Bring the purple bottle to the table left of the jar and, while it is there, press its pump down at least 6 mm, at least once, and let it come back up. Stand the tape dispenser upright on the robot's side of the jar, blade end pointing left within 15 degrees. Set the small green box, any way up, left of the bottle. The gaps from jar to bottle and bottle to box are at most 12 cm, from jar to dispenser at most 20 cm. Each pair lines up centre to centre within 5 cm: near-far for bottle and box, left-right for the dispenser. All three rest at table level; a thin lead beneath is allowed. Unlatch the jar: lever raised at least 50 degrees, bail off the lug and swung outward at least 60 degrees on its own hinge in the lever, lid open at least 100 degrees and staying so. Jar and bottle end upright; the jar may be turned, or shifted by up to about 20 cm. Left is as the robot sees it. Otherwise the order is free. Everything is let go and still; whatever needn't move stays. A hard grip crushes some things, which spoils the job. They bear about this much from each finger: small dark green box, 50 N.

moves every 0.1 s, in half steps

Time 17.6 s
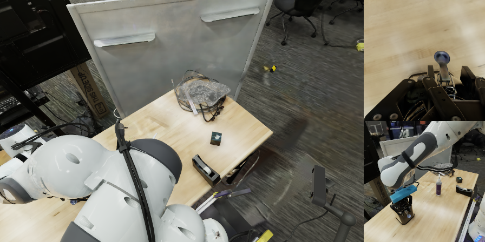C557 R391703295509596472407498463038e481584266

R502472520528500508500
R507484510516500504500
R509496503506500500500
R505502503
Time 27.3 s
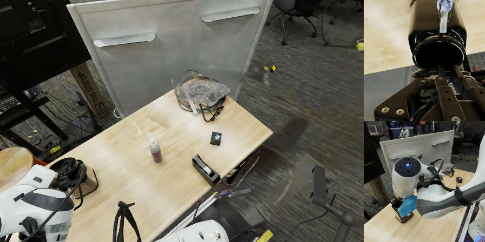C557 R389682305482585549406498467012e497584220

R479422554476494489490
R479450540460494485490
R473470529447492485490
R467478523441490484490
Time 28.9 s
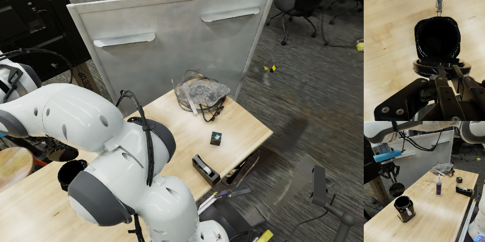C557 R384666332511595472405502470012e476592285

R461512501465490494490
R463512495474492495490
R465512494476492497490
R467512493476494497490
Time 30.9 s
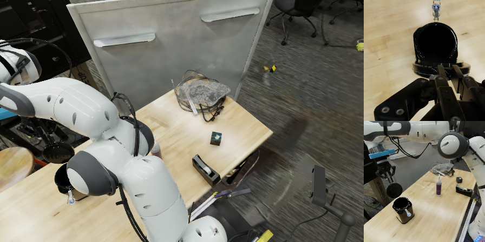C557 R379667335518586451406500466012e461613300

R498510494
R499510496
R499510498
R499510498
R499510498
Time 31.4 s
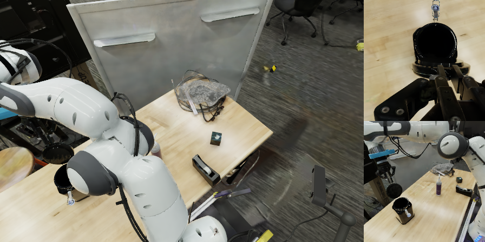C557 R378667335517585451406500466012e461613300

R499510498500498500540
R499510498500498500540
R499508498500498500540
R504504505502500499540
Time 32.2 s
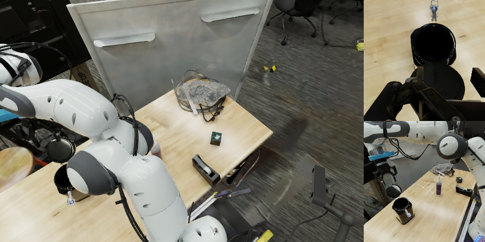C557 R377669334518584449406499466069e460614301

R507492508504500501511
R506494505
R504500501
R504504499
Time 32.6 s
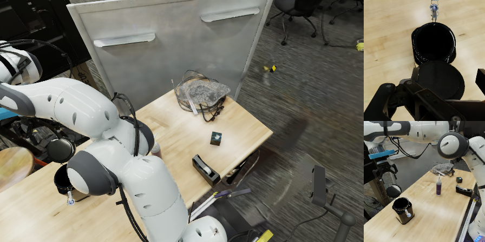C557 R378667335517585450406499467075e461613300

R504506499
R504506501
R502502501
R502500501
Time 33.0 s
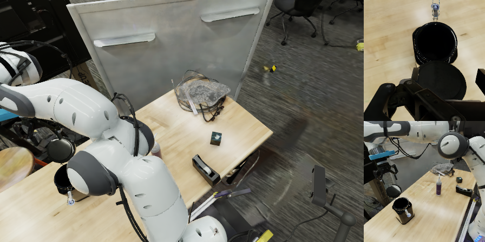C557 R378668335517585451406500466075e461612300

hold
R505478488
R510456476
R510458476
R508468477
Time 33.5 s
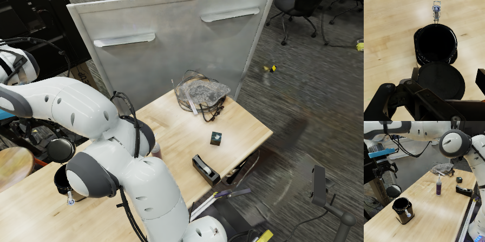C557 R379664334517587453406500466075e462610299

R504482480
R503492482493502498500
R500498485491502498500
R500498485492502500500
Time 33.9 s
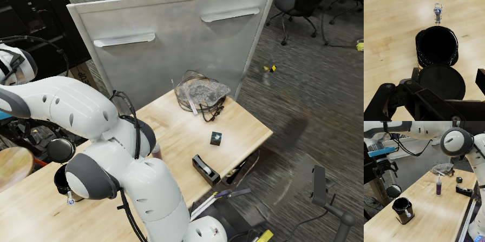C557 R380663333518587454406501465075e463609298

R498496488492502500500
R497496490494502500500
R496496493
R493498496
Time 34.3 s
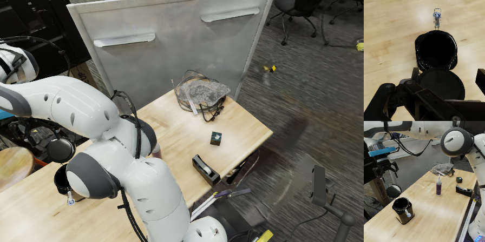C557 R380663332518585451406500465075e463609298

R493498498
R494500502
R495500504
R495500504
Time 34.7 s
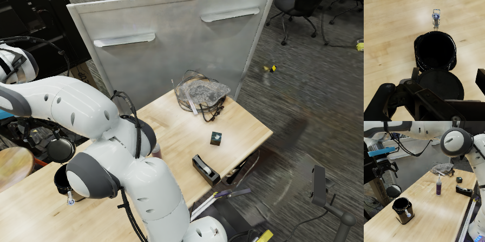C557 R380663331518585451406500465075e463609298

R497500503
hold
hold
hold
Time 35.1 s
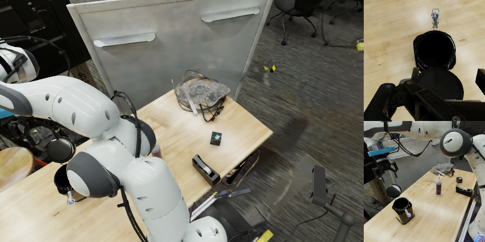C557 R380663332517585450406500466075e463610299

R502500501e501496498
R512502511502498501500e510490497
R527504525506496505500e521480494
R547508546509492508500e536466489
R574514565512488511500e553448482
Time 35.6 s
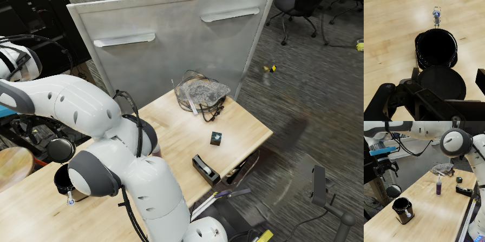C557 R381663335516585451406498466075e465609299

R602520582516486512500e570432470
R632524592521484513500e585416456
R663526595522482512500e595406440
R693530592522480512500e600398424
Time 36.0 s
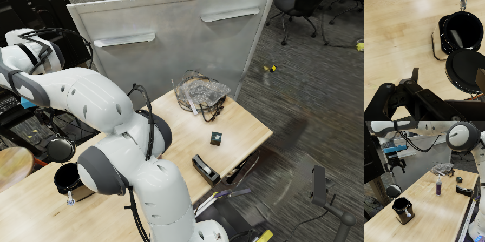C557 R397666350512589457408494461075e473602297

R722534585524480511500e603396404
R748536573524480511500e604396387
R771538554524480511500e600400367
R705530521519484507500e572422386
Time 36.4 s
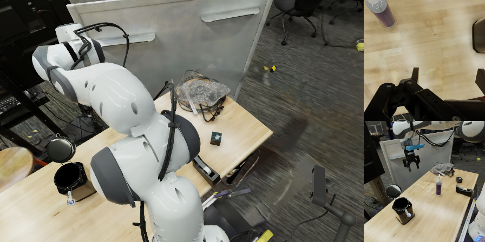C557 R429670365510593466411493455075e486592289

R714532502519484507500e564430374
R728536485519482509500e556436362
R763542472522482510500e555440343
R709532466517486509500e541452366
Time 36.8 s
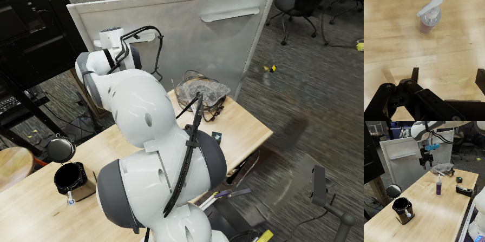C557 R460675368508596473414493450075e494584276

R711534444517486509500e532460357
R707540425520484511500e523468349
R722550406524482510500e517474334
R726554385524482511500e508482326
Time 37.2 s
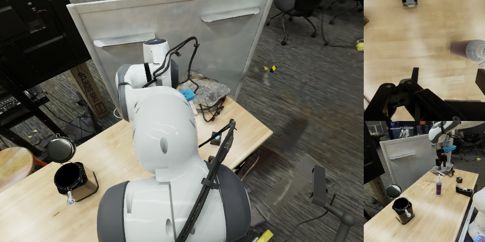C557 R491680362505598479416493446075e499580261

R707556370526482511500e495492326
R675558361526482509500e484502331
R640558363525480507500e475510340
R609556371525480505500e469516355
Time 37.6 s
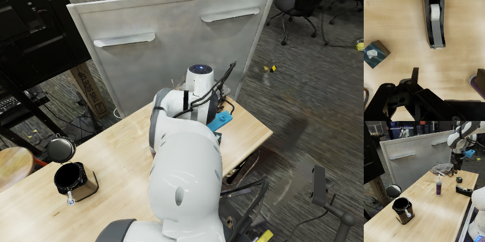C557 R519688346502599487419494442075e499579243

R584552383525482505500e467520370
R564546399522484504500e466522387
R544538418520486502500e470522407
R528526441515488502500e474518428
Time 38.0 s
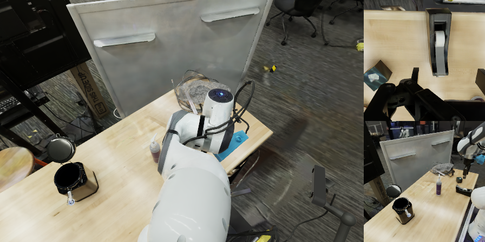C557 R528693334500600493421496438075e496581233

R514518462513488500500e481514445
R508512477511490501500
R506510484511490501500
R506510486508492500500
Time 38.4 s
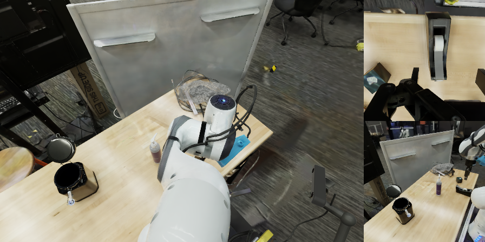C557 R529694331500600495422497437075e495582229

R506508486508492500500
R506508486508492500500
R504506486506494500500
R503504489504496501500
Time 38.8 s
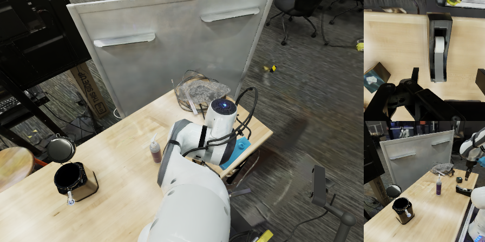C557 R530695330500600498424499435075e494582227

R500500494
hold
hold
hold
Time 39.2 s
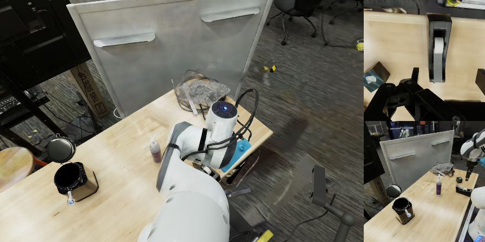C557 R530695329500600499424500435075e493583225

R501502504
R501502504
R501502504
R501502504
R501502504
R501502504
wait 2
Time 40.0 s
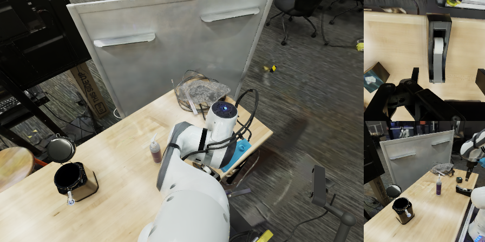C557 R530695329500600499424499435075e494583225

hold
hold
hold
hold
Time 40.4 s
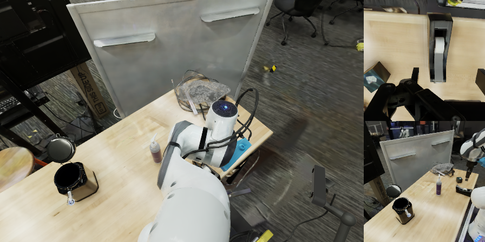C557 R530695330500600499424499435075e494583226

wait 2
R499530498
R501560496
R501564496
R500580492
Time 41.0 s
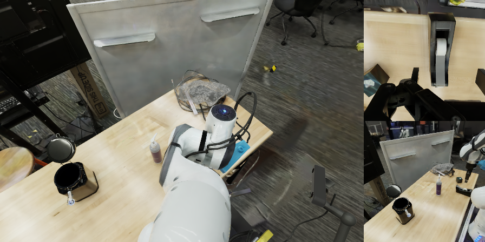C557 R530701330500600499424499435075e495582230

R500588494
R500592494
R500598492
R500596492
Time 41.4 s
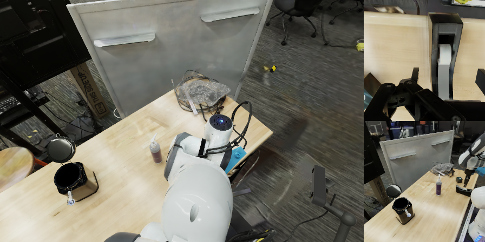C557 R530714330500600499424499435075e498580239

R500588494
R500572494
R501560496
R499548496
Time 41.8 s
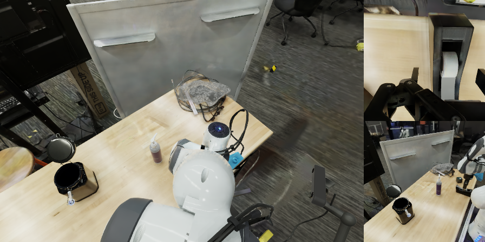C557 R530724329500600498424499435075e502579250

R498540494
R498534494
R498528494
R498526494
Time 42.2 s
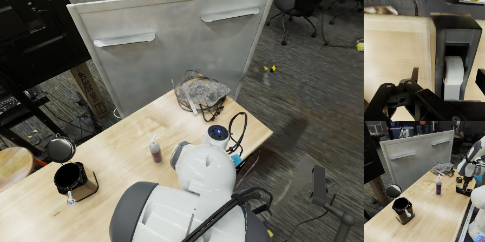C557 R531729330500600498423499436075e504579255

R498524492
R498524492
R498520492
R498514492
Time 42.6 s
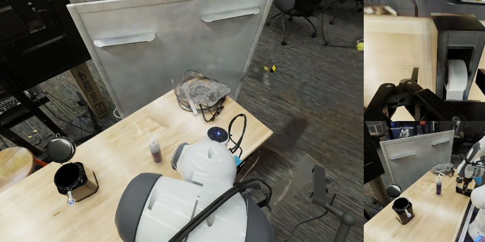C557 R531732329500600498423499436075e505580258

R496508493
R496504495
R496502495
R496502495
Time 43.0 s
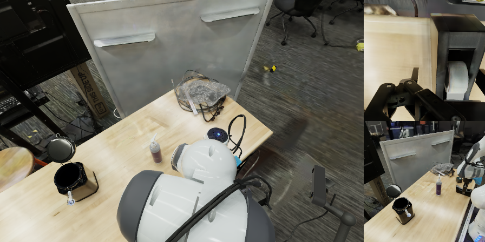C557 R531733329500600498424499435075e505580259

R496500495
R497500497
R496498499
R496496501
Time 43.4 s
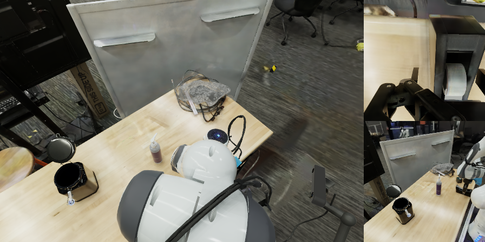C557 R531733329500600498424499435075e505580259

R498496501
hold
hold
hold
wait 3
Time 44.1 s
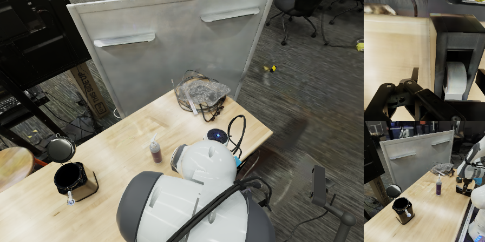C557 R531733329500600499424499435075e505580259

hold
hold
hold
hold
R499500498500498500460
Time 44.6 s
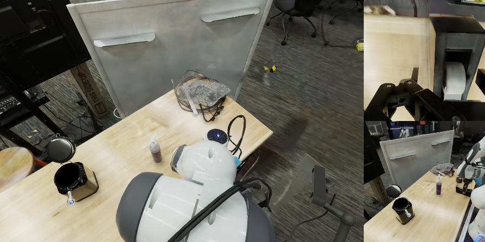C557 R530733329500600499424499435075e505580259

R500500500500498500460
R500500500500498500460
R500500500500500500460
R500500500500500500460
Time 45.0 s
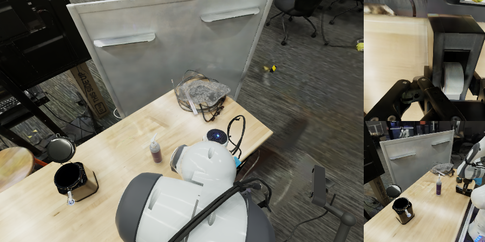C557 R530733328500600499425499434048e505580258

R502500501500500500460
R503500503500500500460
R503500503500500500460
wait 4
R503462503
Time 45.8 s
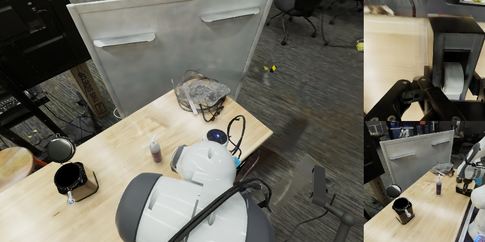C557 R530733328500600499425499434048e505580257

R503424503
R503376503
R502340506
R502320501
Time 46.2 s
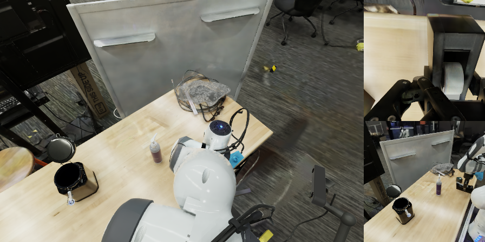C557 R530719329498600497425496434048e501579246

R503316497505500496490
R496320493505500494490
R491324492503500495490
R471334494502502493490
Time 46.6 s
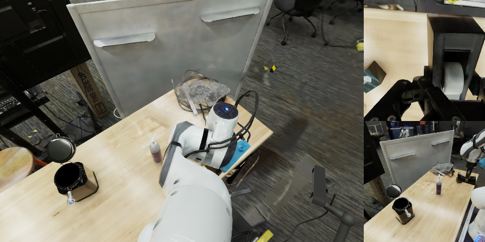C557 R528695329497600499425497433048e494583226

R452340500500502494490
R428364503500490494490
R411386508500478494490
R402416509501470496490
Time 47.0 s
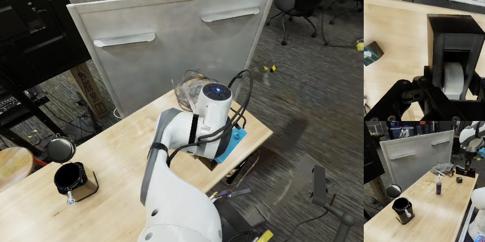C557 R519676329498600499432498427048e492587215

R403438511499466496490
R415454509499468496490
R417464510499470496490
R414472512499470496490
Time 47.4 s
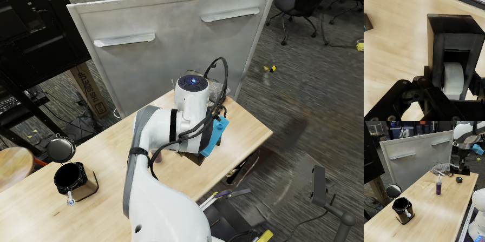C557 R505671330499600499445498416048e495588212

R407476511499468496490
R430480511499476496490
R430484509499478496490
R425488508499476496490
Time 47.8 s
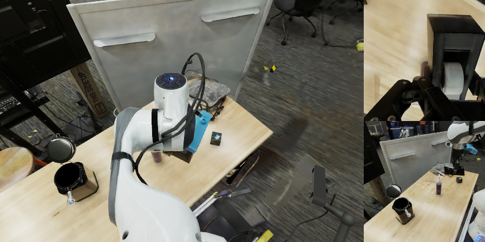C557 R493669330499600499458499409048e497588211

R413492510499472496490
R428492509499478496490
R425498508499476496490
R422504505499474498490
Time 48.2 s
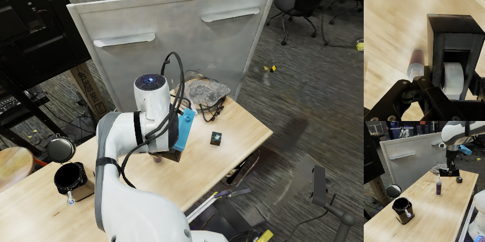C557 R482670329500600499470499405048e498588212

R411508502499470498490
R427506507501478498490
R426512504503478497490
R424516498503476497490
